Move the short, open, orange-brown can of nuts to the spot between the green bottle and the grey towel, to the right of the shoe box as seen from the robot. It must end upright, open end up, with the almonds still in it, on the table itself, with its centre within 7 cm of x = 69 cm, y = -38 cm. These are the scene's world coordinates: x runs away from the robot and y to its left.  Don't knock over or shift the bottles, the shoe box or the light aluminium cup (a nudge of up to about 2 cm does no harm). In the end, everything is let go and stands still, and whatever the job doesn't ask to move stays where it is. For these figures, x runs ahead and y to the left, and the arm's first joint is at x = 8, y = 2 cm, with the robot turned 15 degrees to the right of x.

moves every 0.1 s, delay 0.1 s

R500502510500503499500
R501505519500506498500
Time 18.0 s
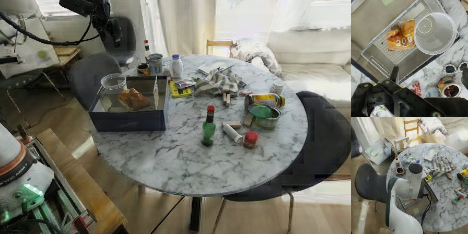C543 R437568430499599511426492566084e374475326

R502510537500512496493
R504514551500517494493
R505520564500520493486
R507525571501523493492
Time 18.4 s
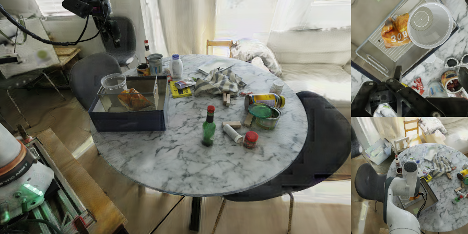C543 R436572440505599511435494576075e377476332

R508530574501524493486
R509533575501525493493
R510536575501525493486
R509538575501525493492
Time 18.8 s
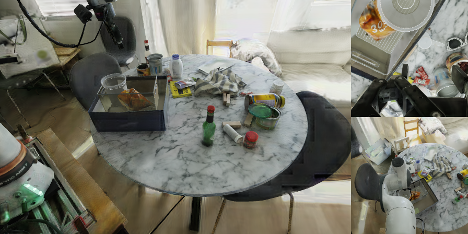C543 R437581459515598509454499589059e385479347

R509542573502525493486
R509545572502526492492
R511548569502526492487
R512551566501526492493
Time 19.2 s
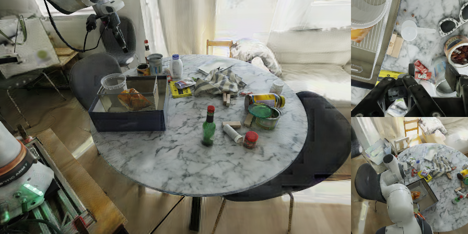C543 R437594477524597506477500597043e394488365

R515555559500523493495
R518557555500521493500
R519553546500515494500
R520548538499509495500
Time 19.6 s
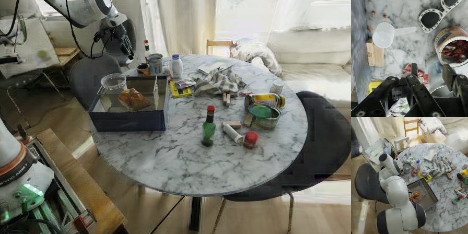C543 R439611492530596502496499600038e398501381

R518535527499505497500
R516523519499503497500
R512510513500503497500
R508501508500502497500
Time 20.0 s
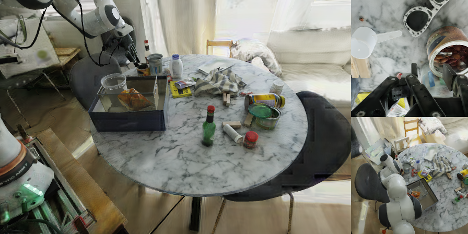C543 R443621498530595500500500600038e400510389

R505497506500502497500
R503496504499501497500
R503497502499501497500
R503498501499501498500
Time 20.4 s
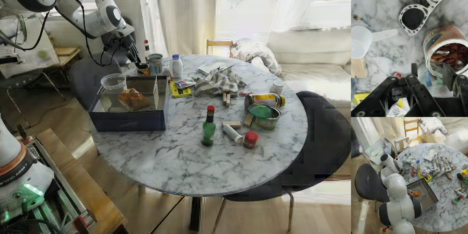C543 R443621499531595501500499600038e400512390

R503499501
R502499501
hold
hold
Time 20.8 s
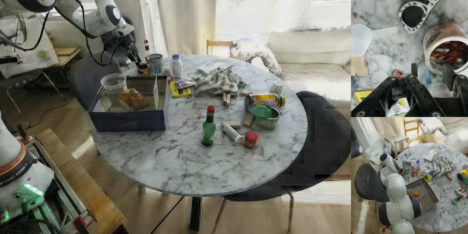C543 R444621499532595500501500600038e400512391

hold
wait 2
R502510500
R505520500
R507531501
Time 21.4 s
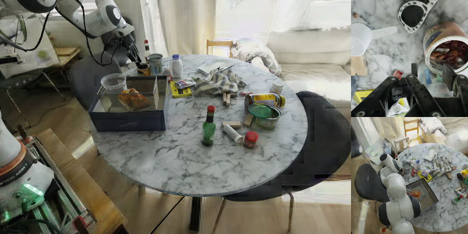C543 R444622499532595499501501600038e400514391

R508537503
R506535506
R505530507
R503520507
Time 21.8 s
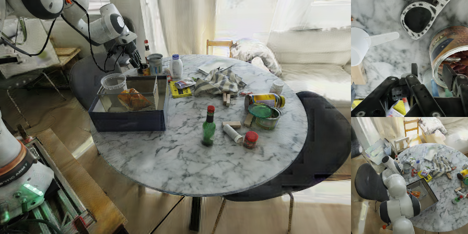C543 R446632498532595498501502600038e401518394

R501512507
R501505507502500500485
R500501506502500500485
R500499505502500500471
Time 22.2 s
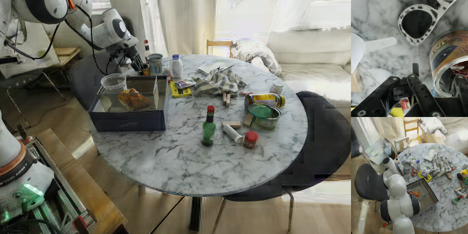C543 R447635498532595498501502600026e402520395

R500500504502500500480
R500500503502499500477
R500501502502499500484
R500501502502499500491
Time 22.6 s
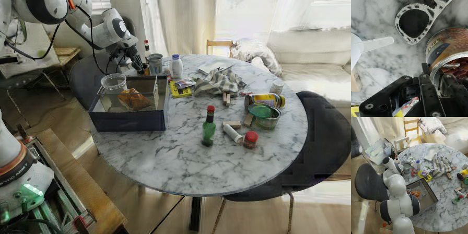C543 R447635499532595498501501600009e401521395

R500501501501499500491
R497497501501500500491
R495492500
R491481501
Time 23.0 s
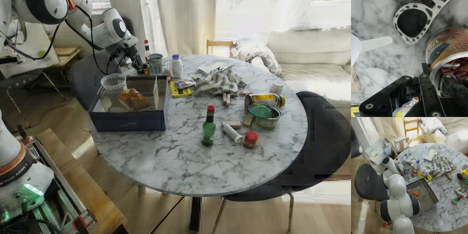C543 R447635500533595499501500600009e401520395

R488470501
R484457499
R481448496
R480450492
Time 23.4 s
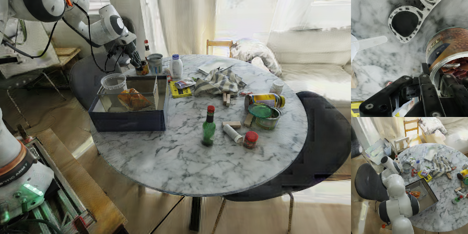C543 R444628503534594502500498600009e399518394

R480456488
R484471486498501503491
R488483485498501503491
R491492486498501503491
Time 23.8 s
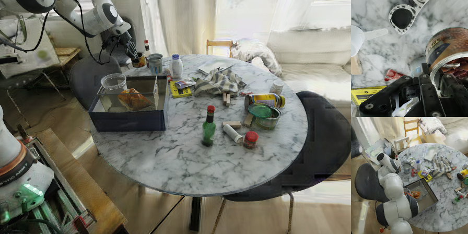C543 R441618503535594502500498600009e397513392

R492496487497501503491
R492496488498501503491
R493495489498501503491
R493494491
